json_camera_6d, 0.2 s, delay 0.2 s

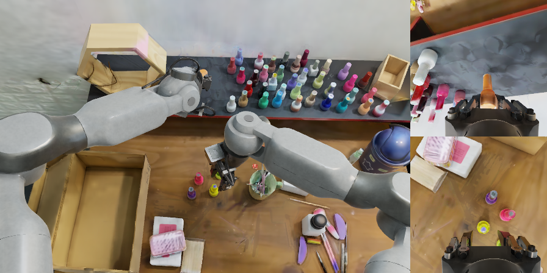R 35 142 1028, -18 50 84, -42 -82 40, 48. L -6 -190 1053, 21 -28 94, -96 -27 13, 28. Camera 1076, 0 -44 -90
{"right": {"position": [0.035, 0.142, 1.028], "rotation": [-0.888, 0.285, -0.360, -0.422, -0.815, 0.396], "gripper": 0.048}, "left": {"position": [-0.006, -0.190, 1.053], "rotation": [-0.212, 0.922, 0.323, -0.955, -0.265, 0.131], "gripper": 0.028}}

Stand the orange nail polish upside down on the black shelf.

{"right": {"position": [0.035, 0.142, 1.028], "rotation": [-0.888, 0.286, -0.360, -0.423, -0.815, 0.395], "gripper": 0.049}, "left": {"position": [-0.004, -0.188, 1.055], "rotation": [-0.215, 0.921, 0.325, -0.954, -0.269, 0.132], "gripper": 0.000}}
